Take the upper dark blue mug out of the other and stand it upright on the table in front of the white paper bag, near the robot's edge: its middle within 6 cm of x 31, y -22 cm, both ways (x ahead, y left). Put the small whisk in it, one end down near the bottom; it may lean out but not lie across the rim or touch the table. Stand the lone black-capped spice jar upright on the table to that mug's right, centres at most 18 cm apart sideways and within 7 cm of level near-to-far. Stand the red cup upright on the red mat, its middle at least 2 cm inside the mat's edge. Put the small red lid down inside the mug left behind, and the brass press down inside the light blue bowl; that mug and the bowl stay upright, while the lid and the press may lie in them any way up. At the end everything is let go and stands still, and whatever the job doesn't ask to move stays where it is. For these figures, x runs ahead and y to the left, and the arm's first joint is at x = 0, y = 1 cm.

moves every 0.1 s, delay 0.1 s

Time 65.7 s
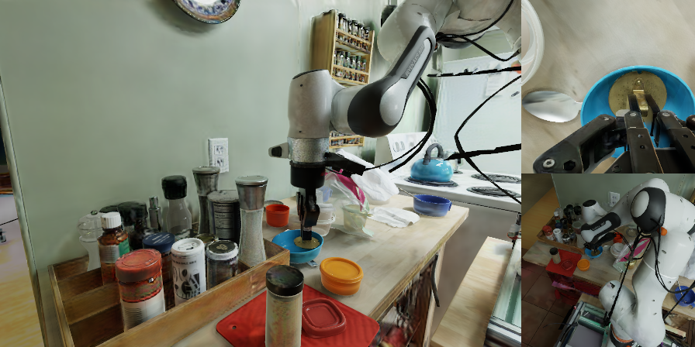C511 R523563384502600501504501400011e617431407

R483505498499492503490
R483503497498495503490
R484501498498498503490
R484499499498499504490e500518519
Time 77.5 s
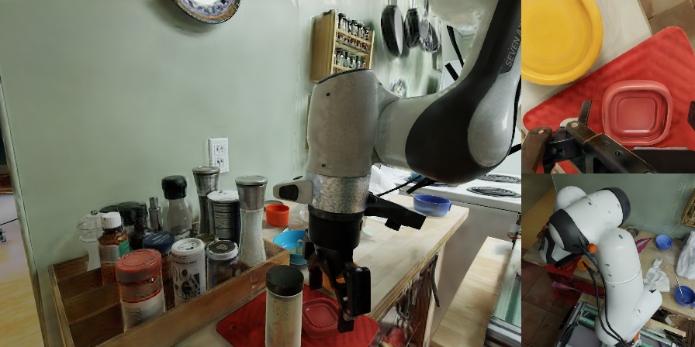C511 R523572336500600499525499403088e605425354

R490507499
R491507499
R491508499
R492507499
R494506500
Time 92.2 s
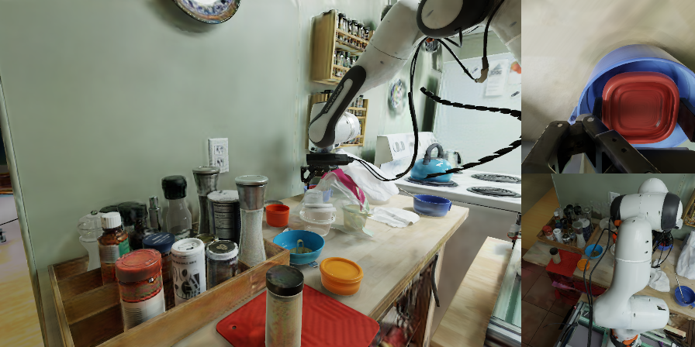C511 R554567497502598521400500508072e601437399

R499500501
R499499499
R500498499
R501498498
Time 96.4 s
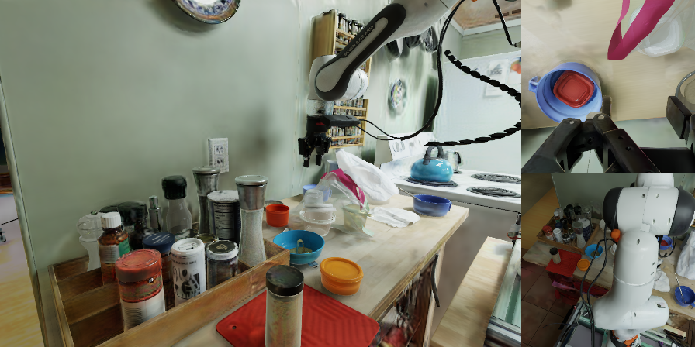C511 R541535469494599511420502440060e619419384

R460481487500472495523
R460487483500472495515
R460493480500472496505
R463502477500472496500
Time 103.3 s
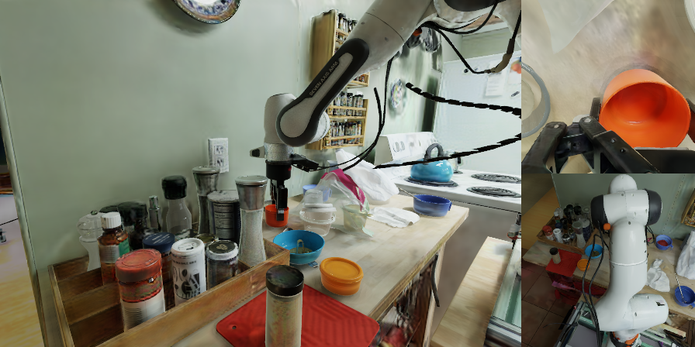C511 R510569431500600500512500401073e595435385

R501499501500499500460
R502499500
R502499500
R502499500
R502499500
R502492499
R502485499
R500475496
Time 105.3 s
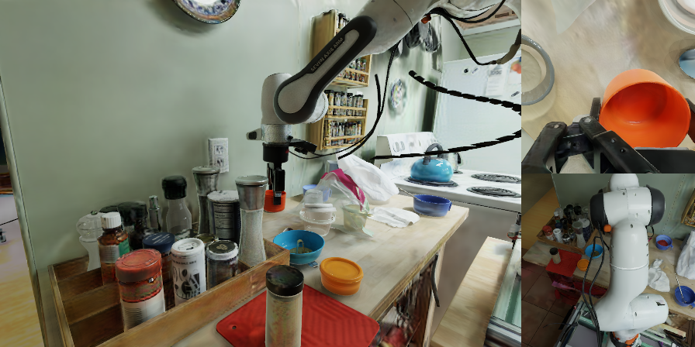C511 R507556429500600499513499401073e600431383

R503498501
R503501502
R502502501
R502502500
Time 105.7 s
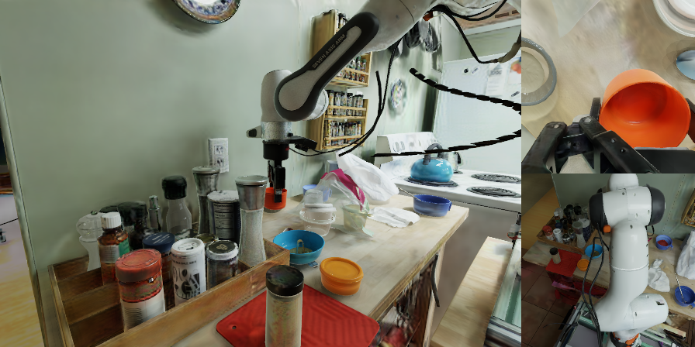C511 R508554429501600500512500401073e600430382

R501502499
hold
hold
hold
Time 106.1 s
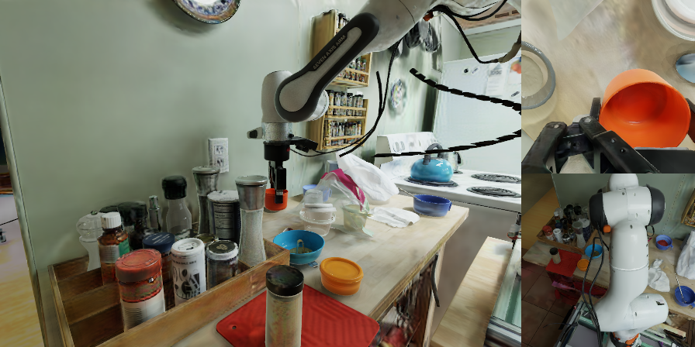C511 R509555429501600500512500401073e600430382

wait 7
R496486499500498501490
R493472496
R492461490500497501490
R494454484499496500490
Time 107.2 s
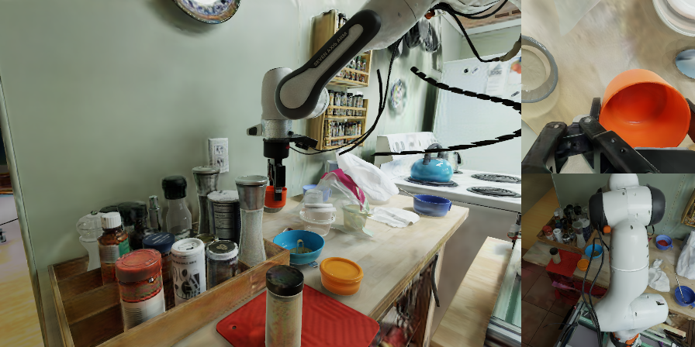C511 R507551429499600501513501401073e602429381

R499457474499496498490
R503462468499496497490
R508474461499496497490
R513484456498497497490
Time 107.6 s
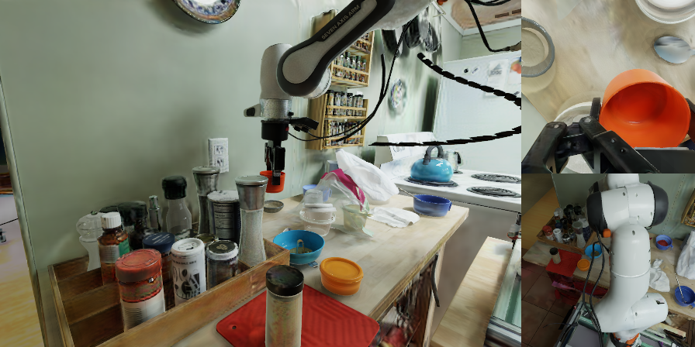C511 R505540424498600501516502401073e606425378

R518494453498497497490
R522499453499497497490
R523502453499497498490
R522504454500497499490
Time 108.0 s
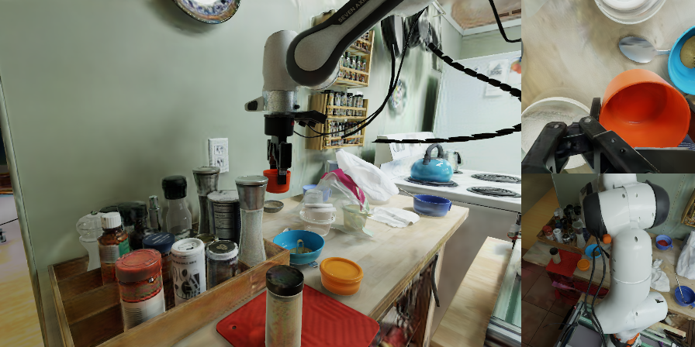C511 R509537409500600500520500402073e612421374

R520505455500497500490
R519506456
R518506456500497501490
R518506457500497501490
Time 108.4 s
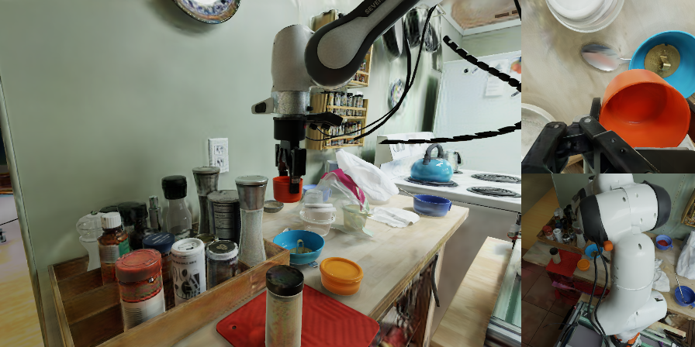C511 R514539395501600500524500403073e617418370

R517505457500497501490
R516504457500497501490
R513503456
R512502455500497501490
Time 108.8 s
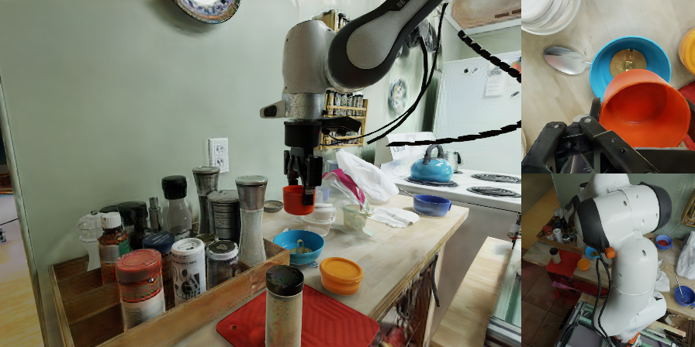C511 R519542382501600500527500404073e621416367

R509502455
R507502455500497500490
R504504455500497500490
R501505456501497501490
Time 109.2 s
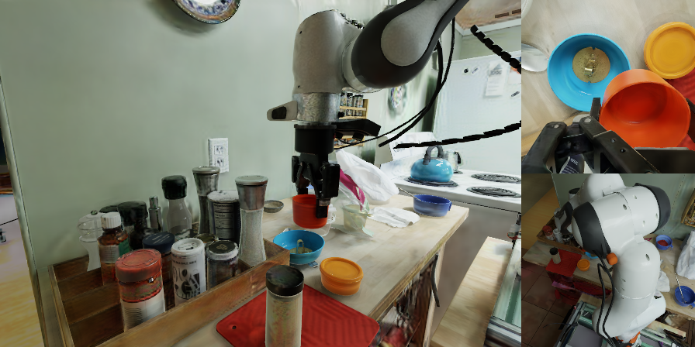C511 R522543368501600500530499405073e623415364

R498508456501497501490
R496510456
R494515457500498500490
R491520459500497500490
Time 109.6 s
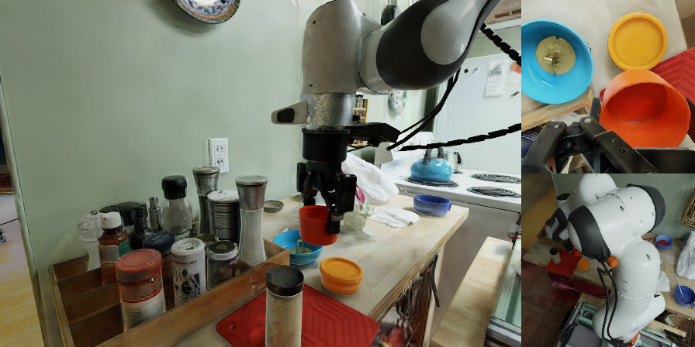C511 R523545355500600500533500406073e623415362

R489530463
R488536468499498500490
R488530478
R488531485
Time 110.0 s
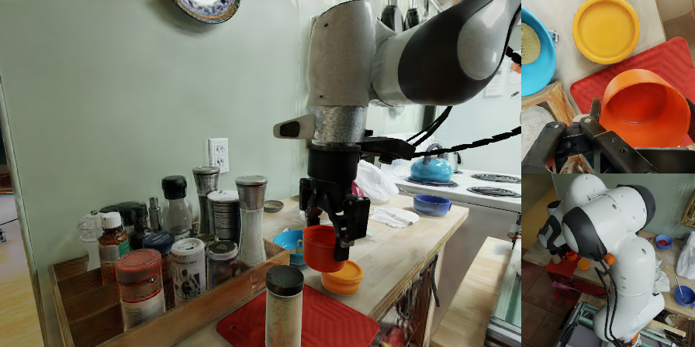C511 R523550345499600501536501407073e620416360

R488528490
R488527491
R489523491
R489520492
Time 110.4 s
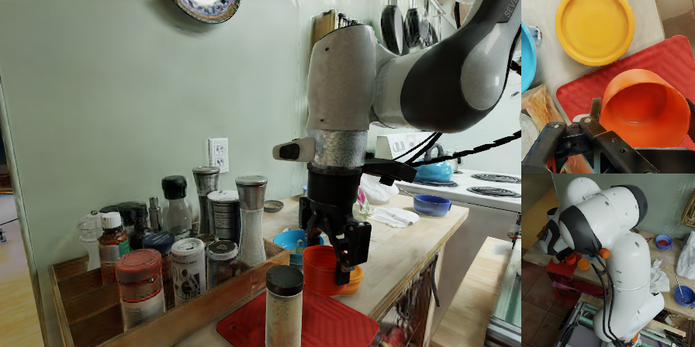C511 R523558342499600500537500407073e614419359

R489518494
R488516495
R488515496
R488513496
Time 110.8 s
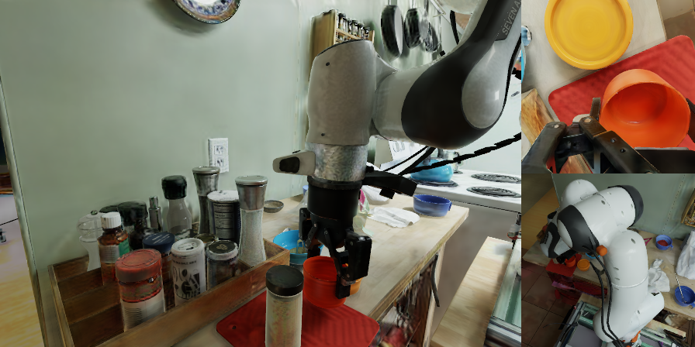C511 R523562341500600500537500407073e611420359

R488513496
R488513496
R489512496
R489510497
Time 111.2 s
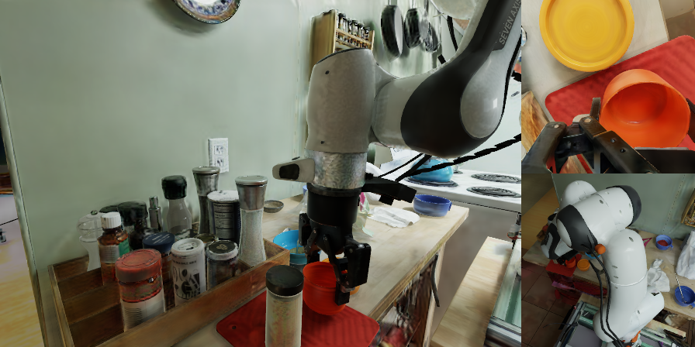C511 R523565341500600500537500407073e609422359

R489508497
R488506497
R488506497
R488505497500500499515
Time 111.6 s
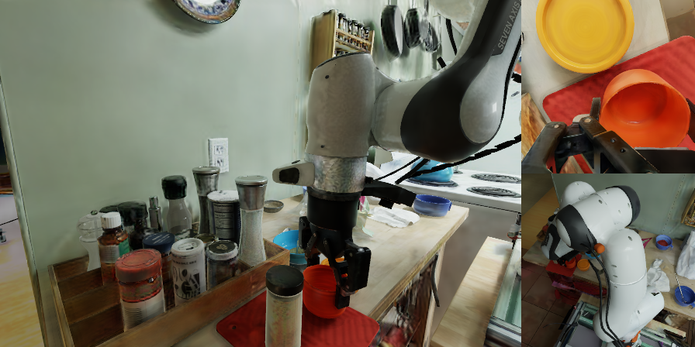C511 R523566340500600500537500407073e608422359

R490505498500500499515
R494505498500500499515
R498503499500500499509
hold
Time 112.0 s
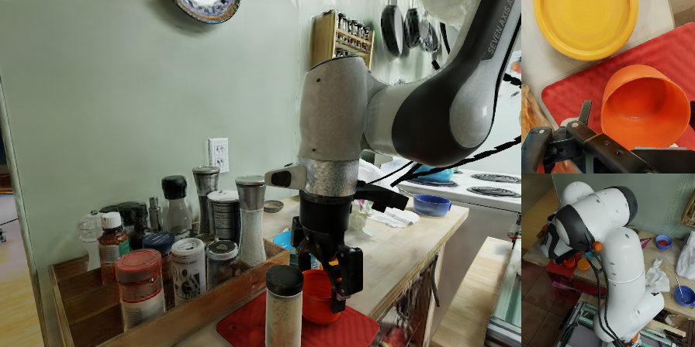C511 R520567340499600499537500407088e606424358

R502499501
R503497501
R503497501
R503497501
R503497501
R503497501
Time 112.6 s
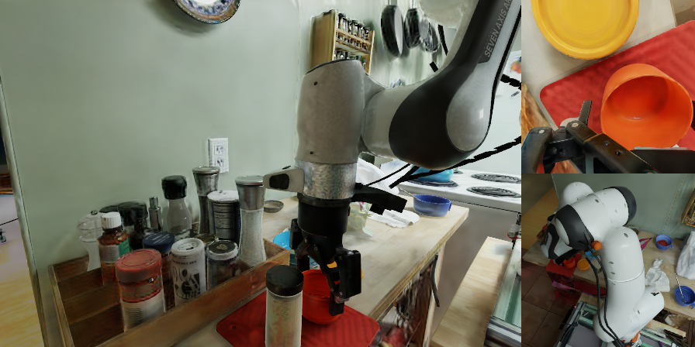C511 R520568340500600499537500407088e605424358

R502497501
R502497501
R501497501
R501498500
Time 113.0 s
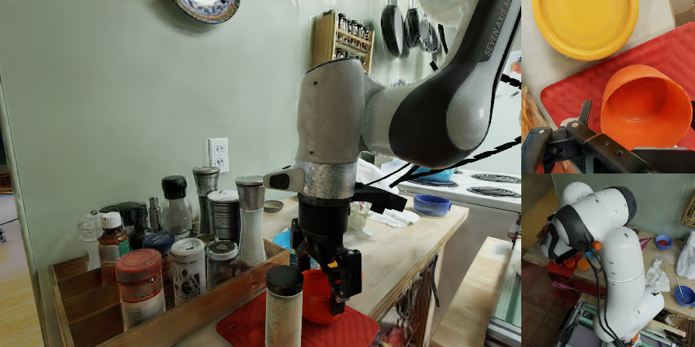C511 R520568340500600500537500407088e605424358

hold
hold
R502501500
R502501500
R502501500
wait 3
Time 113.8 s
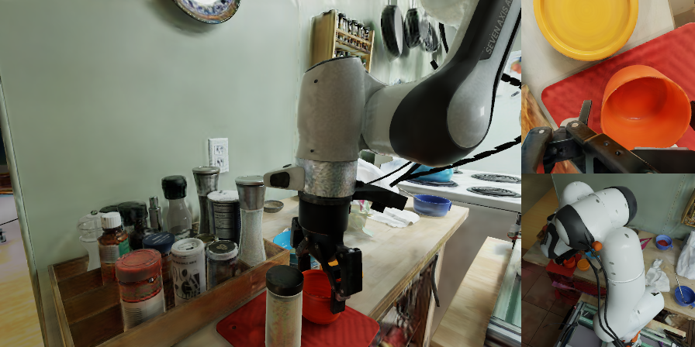C511 R520567340500600500537500407088e605424358

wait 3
R499490500
R499480500
R500466500
R501455500
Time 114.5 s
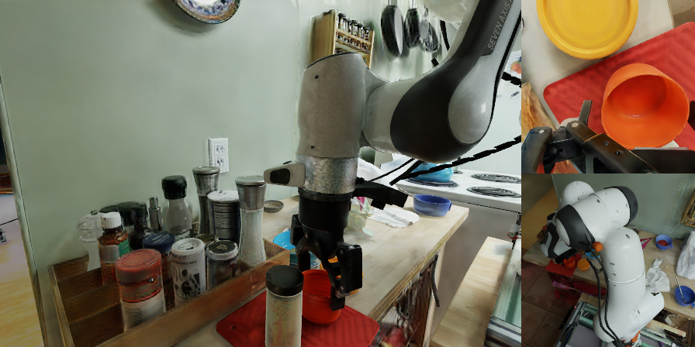C511 R520565340500600500537500407088e607423358

R502448496500504499493
R502446492499507499493
R500451484499511499494
R497456477498512499500
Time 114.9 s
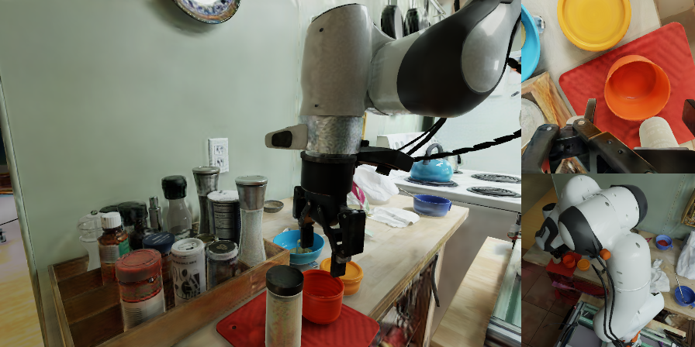C511 R520551340499600502534502406081e615418359

R490464471498513499500
R483470467498513499500
R476479469498513498500
R472488473498512498500
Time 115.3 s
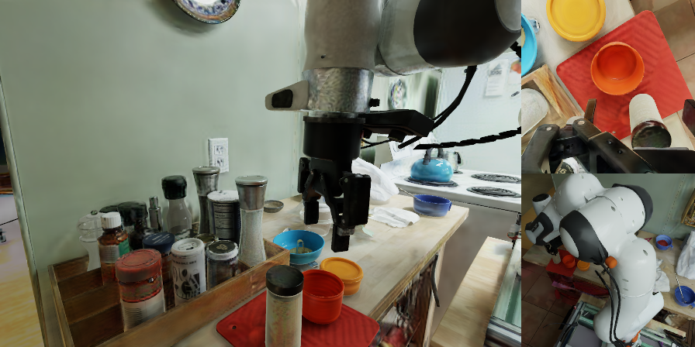C511 R519539334498600502523502403081e621416358

R471495478498510498500
R475503484498507498500
R476507486498505497500
R478509488498504497500
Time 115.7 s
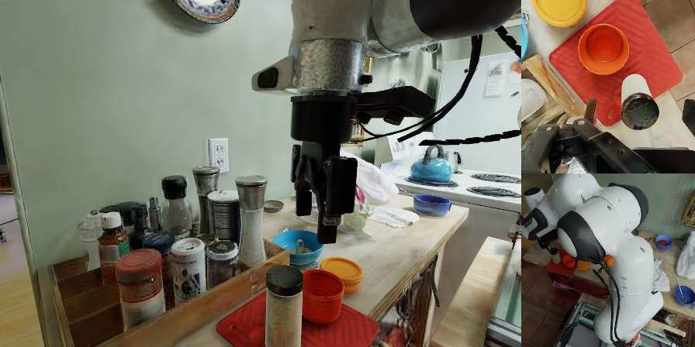C511 R514535329498600502516502401081e619417357

R479508488498503498500
R480508488498503498500
R481508488499503498500
R482507488499503498500
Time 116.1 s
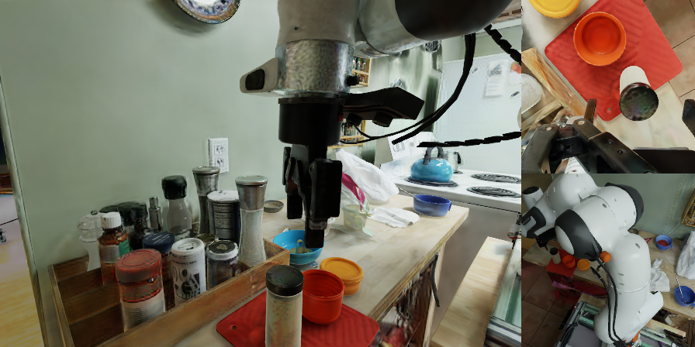C511 R510535327498600501513501401081e615419356

R482507489499502498500
R483507491499502498500
R486507493
R488507494
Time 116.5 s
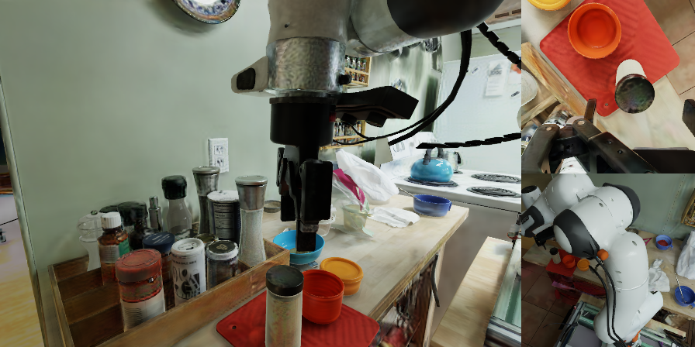C511 R508536326498600501512501401081e613420356

R490507494
R491507495
R492507495
R492507495
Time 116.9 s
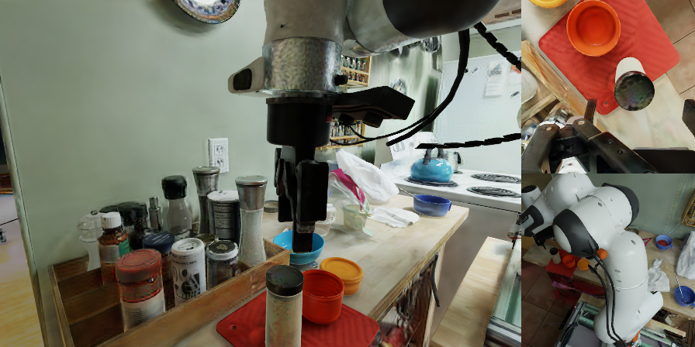C511 R507536325499600501512501401081e612420356

R493507495
R494505496
R496503498
hold
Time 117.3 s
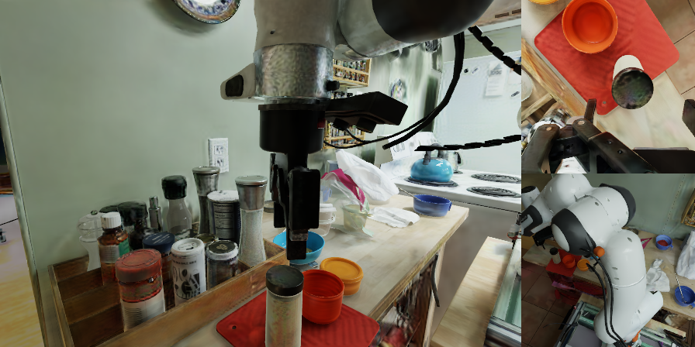C511 R505538324500600500511500401081e609422355

hold
R502498501
R503498501
R503498501
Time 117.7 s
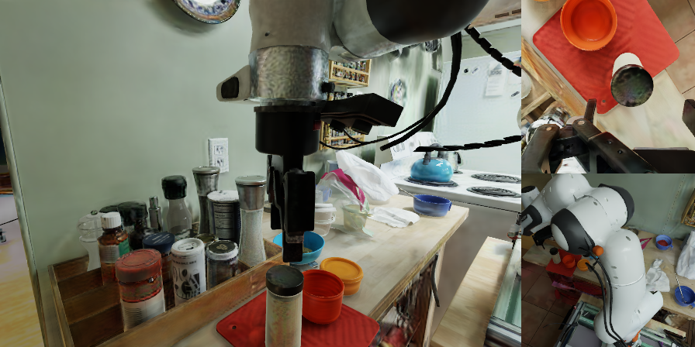C511 R504538324500600500511500401081e608422355

R503498501
R503498501
R503498501
R503498501
R503498501
R503499501
R503499501
R503500501
R502501500
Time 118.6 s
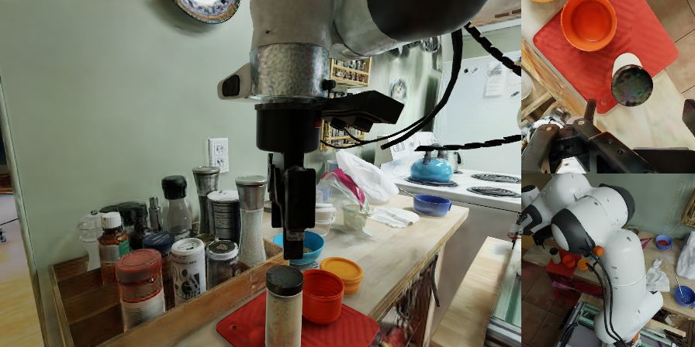C511 R504537324500600500511500401081e609422355

hold
hold
hold
hold
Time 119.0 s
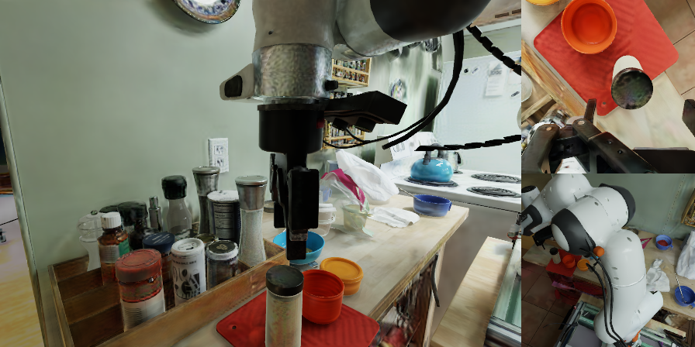C511 R505537324501600500511500401081e609422355

hold
R498513500
R498526500
R498538500
R495548499
R493549499
R492546498
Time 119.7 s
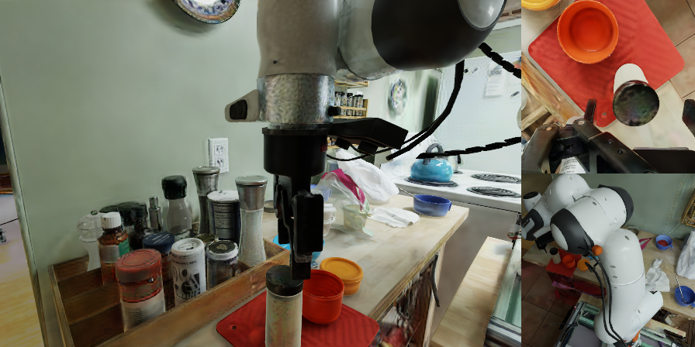C511 R507544325501600500511500401081e608423355

R491536498
R491527498
R491517499
R491511499
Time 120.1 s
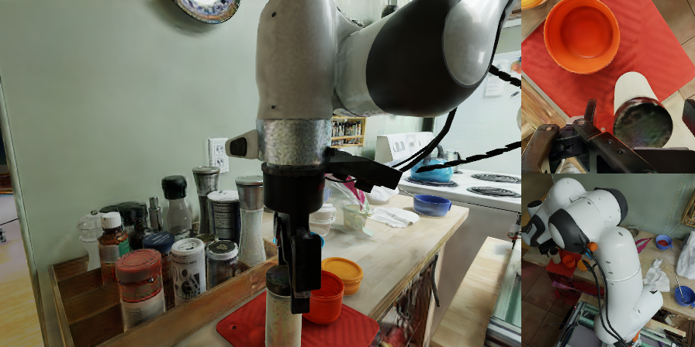C511 R507555325502600499510499401081e603426354

R491508500
R491507499
R491507499501499502460
R492507499501499502460
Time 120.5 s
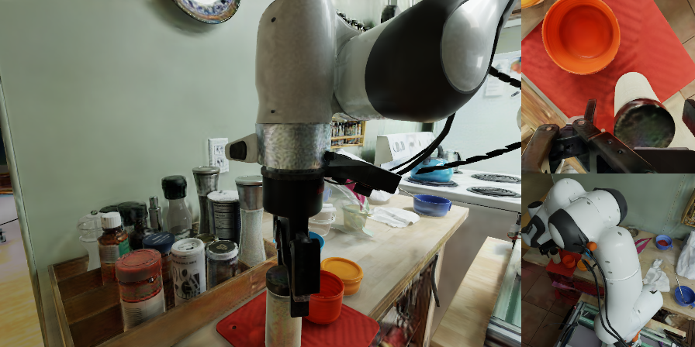C511 R507556325502600499510499401079e602427354

R493507500501499501460
R494505500501500501460
R495503500501500501460
R495500500501501500460
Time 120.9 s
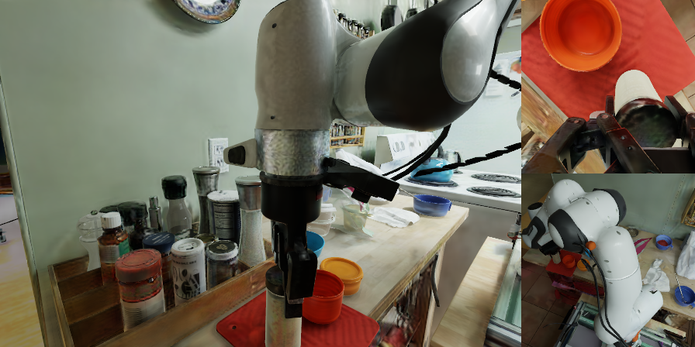C511 R506557325501600500512500401050e601427354

R496500500500501500460
R496500500500501500460
R496501500
R497501500
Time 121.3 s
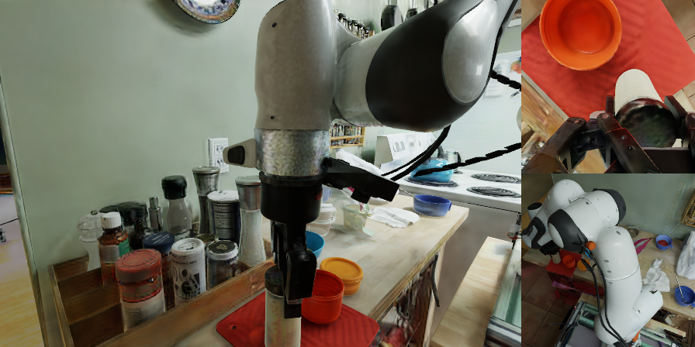C511 R506557324500600500511500401050e601427354

R498501500
hold
R500493501
R501486501
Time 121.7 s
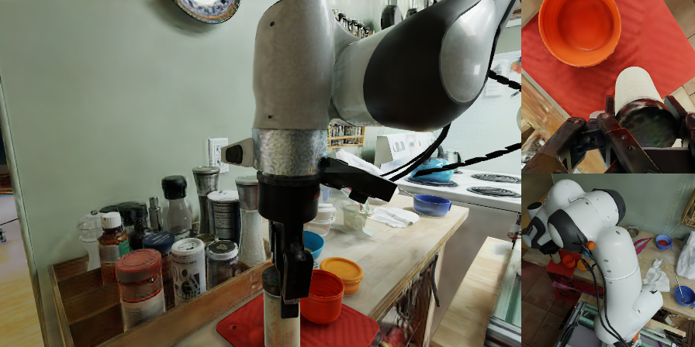C511 R505557324500600500511500401050e601428354

R503472501
R508459501
R514444502
R519432503
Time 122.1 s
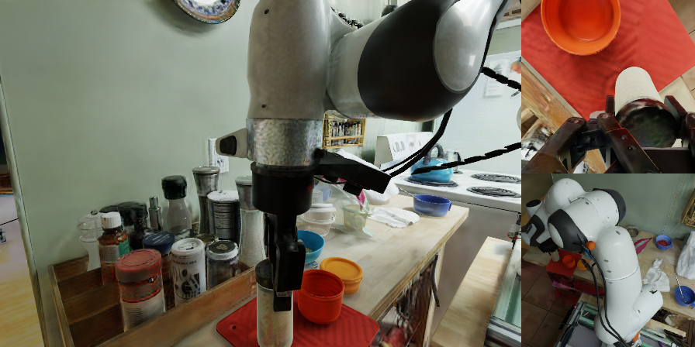C511 R502553324499600500511500401050e602427354

R521443502
R521459500
R520477499
R520489498499499497490
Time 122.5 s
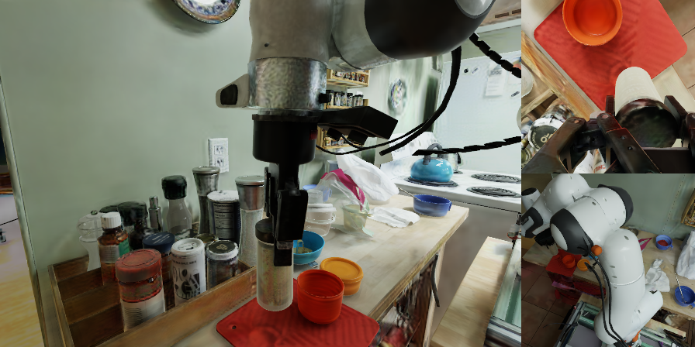C511 R503540325498600501510502401050e608423355

R519493498498499497490
R519493498498499497490
R517492498498499497490
R513492499
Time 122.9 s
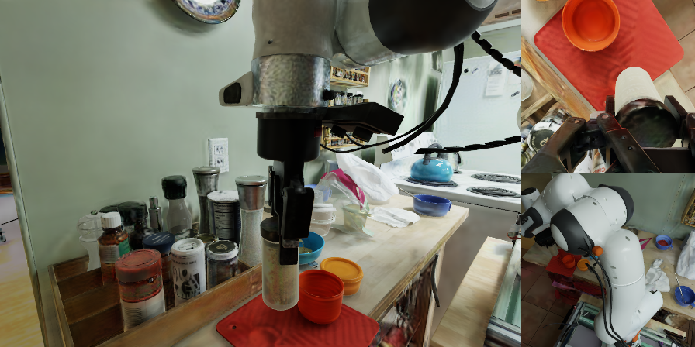C511 R505539325499600501510501401050e609422355

R508493501
R503496502
R500499502
R498502501
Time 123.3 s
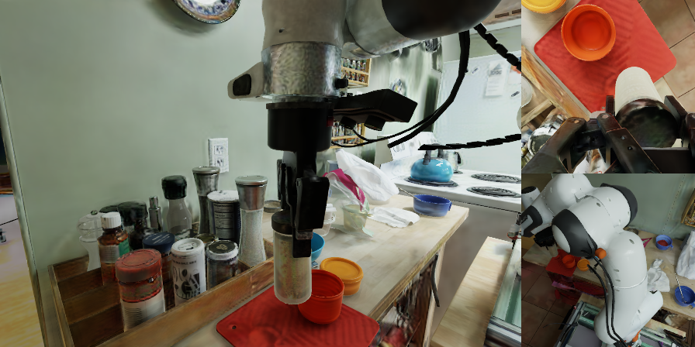C511 R508537324501600500511500401050e611420355

R497503500
R497503499
R497502498
R497502498
R497502499
R497502499
R497502499
R496502499
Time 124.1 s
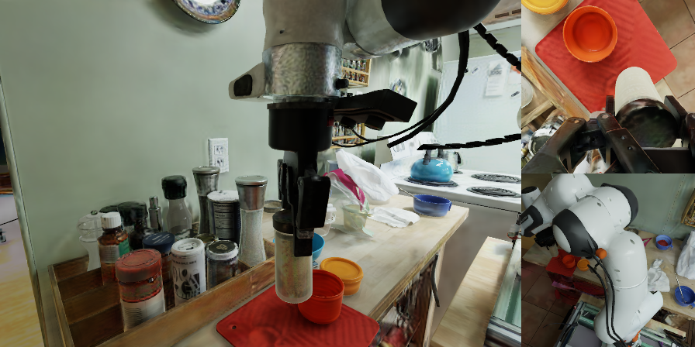C511 R508537325501600500512500401050e612420356

R496501499
R496500499
R496499499
R497499500
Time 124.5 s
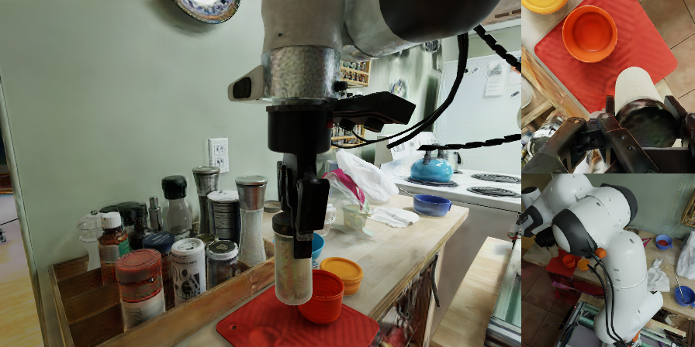C511 R508538325501600500512500401050e611421355

hold
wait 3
R510497510500503501490
R520493520500506501490
R530490530500508501490
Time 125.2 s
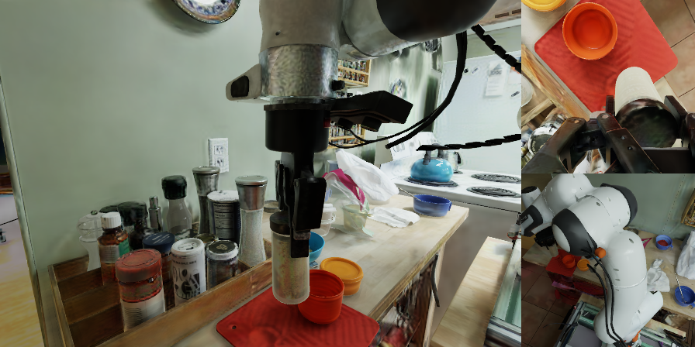C511 R507537325501600500511500401050e611421355

R538486536501510501490
R544484538501510502490
R547483538501511502490
R548484537500511502490
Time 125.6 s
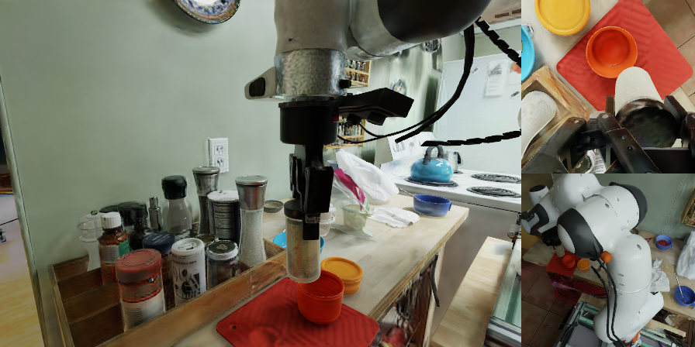C511 R514535335502600500504500400050e618417358

R548486536500511502490
R548487536500511502490
R548489536500511503490
R548489535500511503490
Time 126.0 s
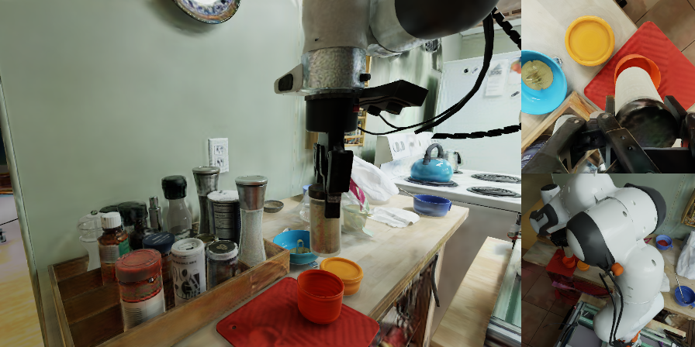C511 R524532345503600500495500400050e629413360

R548490535500511503490
R547490534500512503490
R547491534500512503490
R547492534500511503490
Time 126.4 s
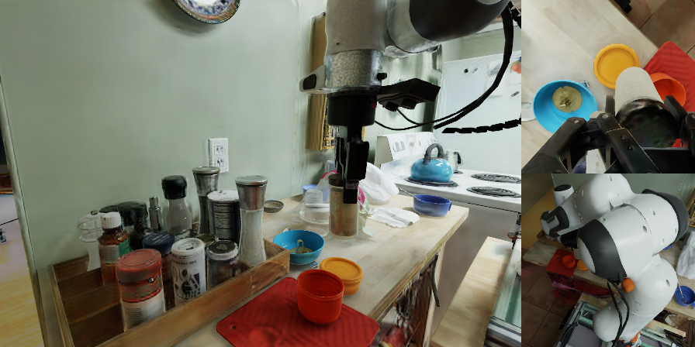C511 R535530356503600500486500401050e640411362

R547493534500511503490
R547494533500511502490
R547494533501511502490
R548495533501511502490
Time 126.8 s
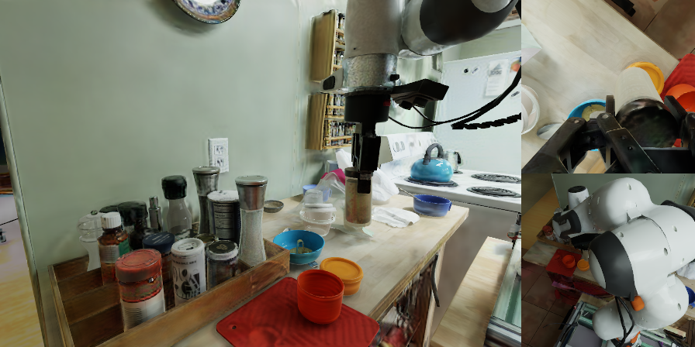C511 R545529366502600499476499403050e652411363

R549495534501511502490
R550496535502510501490
R550496535502510501490
R550497535502509500490
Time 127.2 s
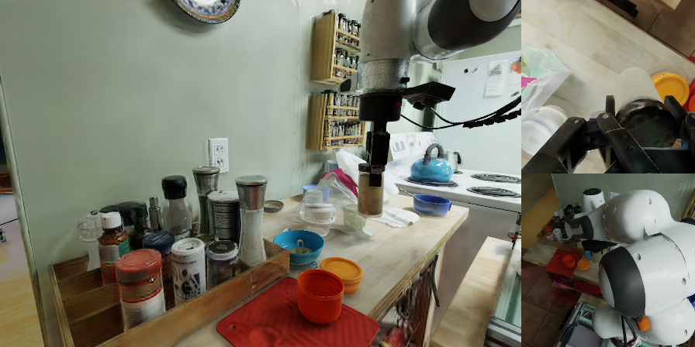C511 R555528375501600498467498406050e663412363

R550498535502509500490
R550499534502509500490
R549499534502509501490
R549499533502509501490
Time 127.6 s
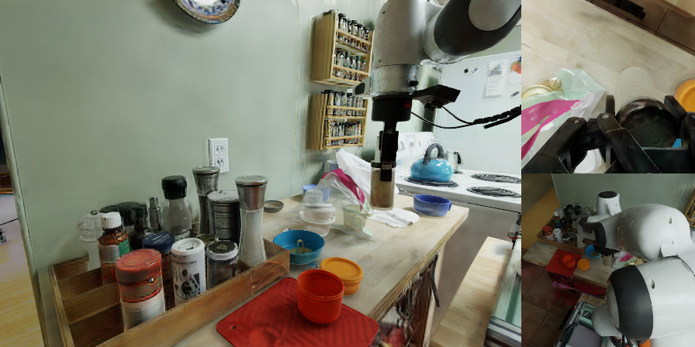C511 R565528385501600498459499409050e671414362

R548499533502508501490
R548499532502507501490
R547500531502507500490
R547500531502507500490
